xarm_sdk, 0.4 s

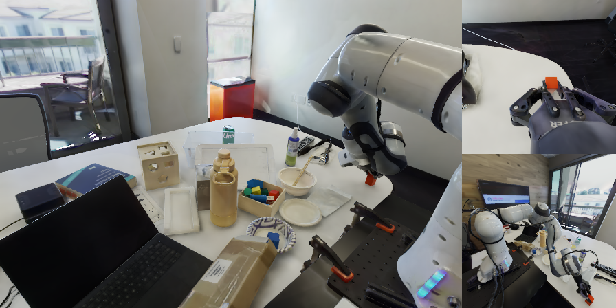R 323 -555 51, -11 -68 -72, -99 14 2, 30. Camera 29 524 632, 65 -59 -47, -66 -75 3
arm.set_servo_cartesian([322.5, -554.9, 50.7, 178.6, -43.7, -96.8])
arm.set_gripper_position(289)

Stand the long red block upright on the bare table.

arm.set_servo_cartesian([322.3, -556.4, 50.2, 179.1, -43.7, -97.5])
arm.set_gripper_position(68)
